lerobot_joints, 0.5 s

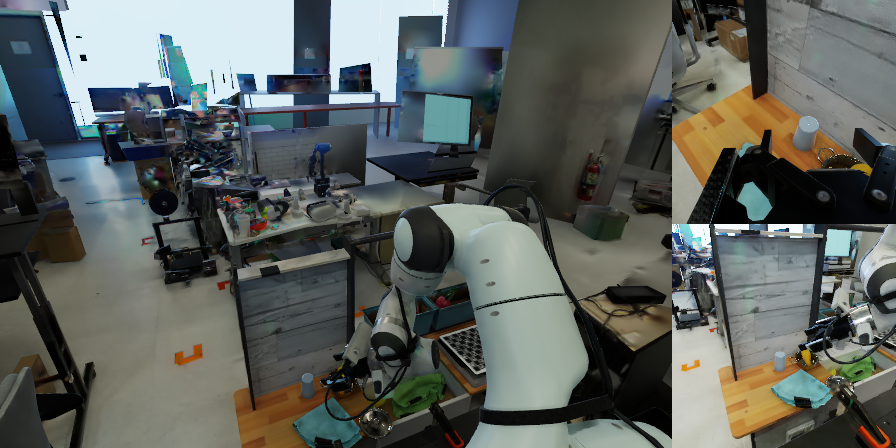R joints -10 47 6 -119 120 134 7, 598 86 162, 59 61 -53, 75 -66 5, 84. Camera -129 317 997, 85 -30 -43, -33 -94 0
{"j1.pos": -10.1, "j2.pos": 47.1, "j3.pos": 5.9, "j4.pos": -118.6, "j5.pos": 120.5, "j6.pos": 133.7, "j7.pos": 7.3, "grip.pos": 99}

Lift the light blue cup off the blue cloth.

{"j1.pos": -10.5, "j2.pos": 53.0, "j3.pos": 7.9, "j4.pos": -114.8, "j5.pos": 133.0, "j6.pos": 133.4, "j7.pos": 4.7, "grip.pos": 99}
